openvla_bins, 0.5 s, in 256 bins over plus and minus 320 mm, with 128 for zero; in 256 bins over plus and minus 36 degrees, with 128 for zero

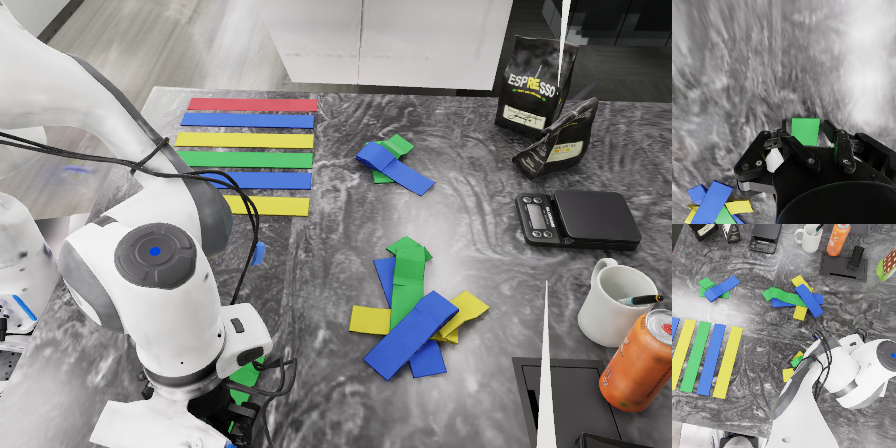R -160 274 723, -2 72 69, -96 -22 20, 66. Camera 711, 1 -72 -70

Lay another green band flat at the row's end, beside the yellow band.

128 128 128 128 127 126 77
